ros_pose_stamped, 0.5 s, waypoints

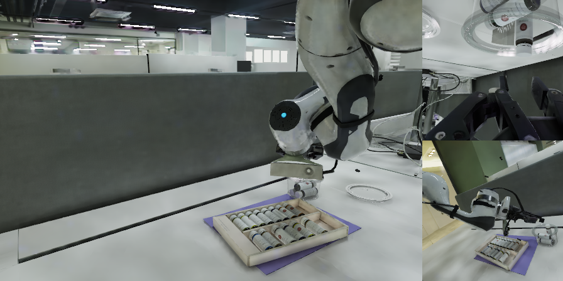R 689 -227 129, 40 -75 -53, 87 49 -4, 29. Camera 150 503 393, 80 -55 -23, -57 -82 -2
pose: {position: {x: 0.6892, y: -0.2272, z: 0.1289}, orientation: {x: 0.434, y: 0.759, z: -0.260, w: 0.411}}
gripper: {position: 0.0293}

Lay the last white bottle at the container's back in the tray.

pose: {position: {x: 0.7004, y: -0.2192, z: 0.1291}, orientation: {x: 0.428, y: 0.757, z: -0.256, w: 0.421}}
gripper: {position: 0.0300}
